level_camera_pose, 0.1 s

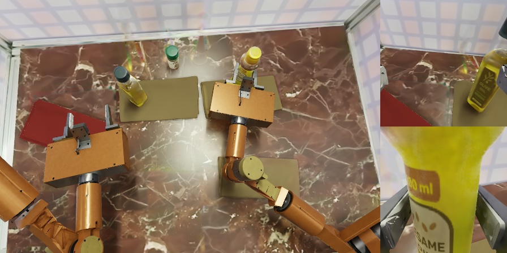R 153 595 269, 18 16 97, 98 1 -19, 41. L -230 522 124, -21 33 92, 97 0 22, 78. Camera 717, 0 98 18, 100 0 0
R538649317518516597598501481041 L442631281479533592597500522078

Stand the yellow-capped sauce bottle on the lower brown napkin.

R543651312519514597598501481000 L442631281479533592597500522077
